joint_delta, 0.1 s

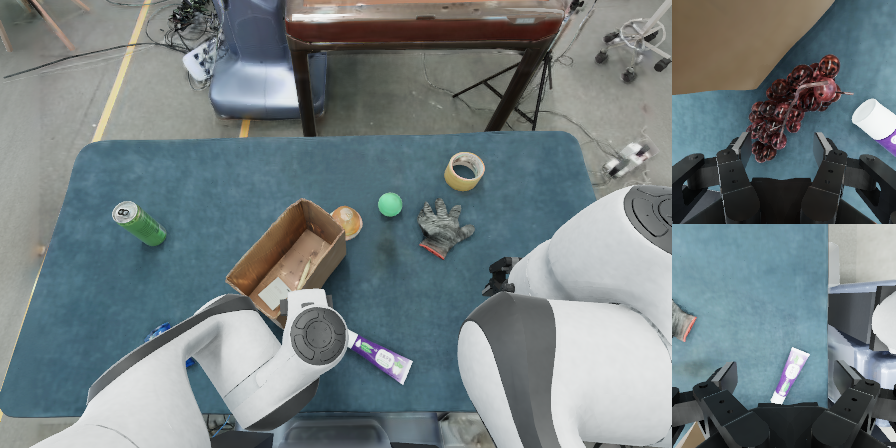R joints -1 -39 1 -154 1 112 44, 319 -248 298, -6 0 -100, -100 -1 6, 85. L joints 17 -4 -55 -162 10 155 -103, 284 52 74, 2 15 -99, 18 -97 -14, 56. Camera 225 -29 847, 40 4 -91, 6 -100 -2

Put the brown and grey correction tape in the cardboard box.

L244307761390212476886501
